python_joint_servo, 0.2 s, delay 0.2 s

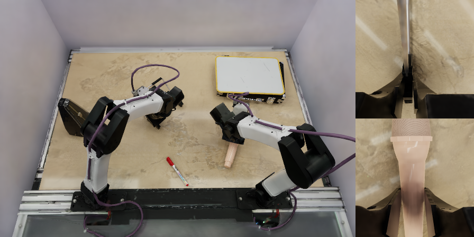R joints 33 86 43 -35 32 49, 245 -229 31, 43 -36 -83, -37 -91 20, 34. L joints -40 116 80 -53 -35 -85, 330 119 28, 38 43 -82, 72 -69 -3, 13. Camera -172 12 959, 48 0 -88, -1 -100 0
right.servo_j([0.581, 1.504, 0.751, -0.607, 0.565, 0.847])
right.gripper.move(0.034)
left.servo_j([-0.697, 2.030, 1.402, -0.919, -0.614, -1.487])
left.gripper.move(0.013)

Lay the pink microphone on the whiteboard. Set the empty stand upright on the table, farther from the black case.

right.servo_j([0.519, 1.425, 0.887, -0.703, 0.519, 0.622])
right.gripper.move(0.000)
left.servo_j([-0.655, 2.003, 1.445, -0.986, -0.609, -1.451])
left.gripper.move(0.000)
